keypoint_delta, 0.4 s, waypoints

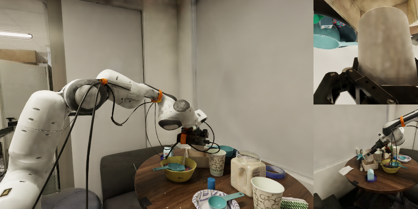R 235 260 891, 39 63 67, -87 1 49, 79. Camera 406, 0 6 100, 100 2 0

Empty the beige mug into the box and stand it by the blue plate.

R496497499462504518533502479
